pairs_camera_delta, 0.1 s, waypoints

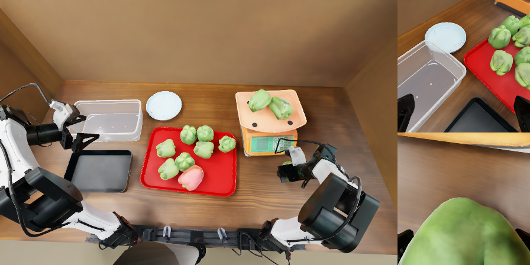R 391 168 840, -6 21 98, 98 -16 9, 93. L -375 -18 664, 61 -18 77, 67 64 -38, 96. Camera 845, 0 -48 -88

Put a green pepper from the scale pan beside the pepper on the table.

R: position x=+0 y=-11 z=-3 rotation rx=+2.6 ry=-0.8 rz=-0.4 grip=+1 | L: position x=+1 y=-1 z=+0 rotation rx=-0.2 ry=-0.2 rz=+0.2
